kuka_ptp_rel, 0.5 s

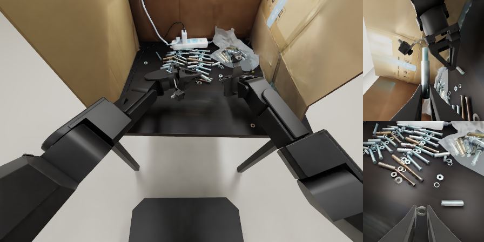R joints -24 18 27 -77 -27 -2 40, 678 -152 71, 74 27 -61, 33 -94 -3, 15. L joints 39 -8 -45 45 -46 8 57, 654 -40 132, 20 -98 7, -21 -11 -97, 10. Torso joints 60. Base. Camera 220 25 555, 50 0 -87, -1 -100 0

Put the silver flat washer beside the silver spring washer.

R: PTP_REL {A1 -7.13, A2 -5.27, A3 1.48, A4 13.19, A5 2.15, A6 -3.63, A7 3.34}
R: GRIP(0.0)
L: GRIP(0.0)
